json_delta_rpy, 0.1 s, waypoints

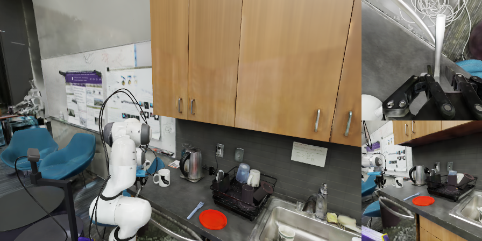R 502 204 23, -2 -1 -100, -21 98 -1, 33. Camera -590 -442 794, 93 29 -22, 29 -96 0

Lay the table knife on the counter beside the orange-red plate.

{"arm": {"position": {"x": -1.2, "y": -0.2, "z": -8.4}, "rotation": {"roll": 0.5, "pitch": -1.3, "yaw": -0.3}, "grip": 0.36}}
